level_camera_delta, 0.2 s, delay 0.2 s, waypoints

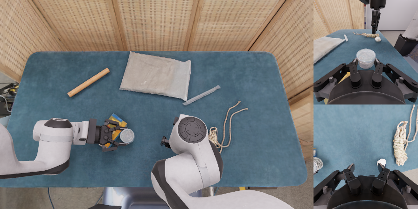R 85 757 99, 0 100 -1, 96 0 -29, 76. L -142 797 156, 91 42 1, 1 1 -100, 53. Camera 860, 0 93 36, 100 0 0

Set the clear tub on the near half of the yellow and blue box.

R529513481500515500500 L438498499499501499460
